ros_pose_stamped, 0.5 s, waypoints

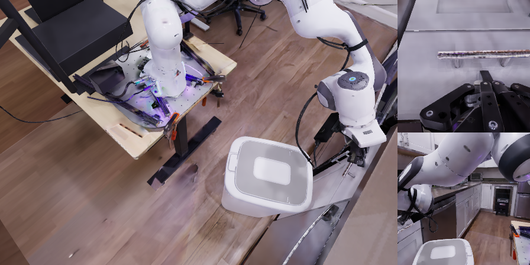R 778 154 -89, 61 0 -79, 0 100 0, 0. Camera 516 -398 626, -30 34 -89, 75 66 0
pose: {position: {x: 0.7782, y: 0.1540, z: -0.0886}, orientation: {x: 0.002, y: 0.947, z: -0.001, w: 0.321}}
gripper: {position: 0.0000}

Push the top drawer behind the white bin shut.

pose: {position: {x: 0.7081, y: 0.1427, z: -0.0775}, orientation: {x: -0.009, y: 0.952, z: -0.002, w: 0.307}}
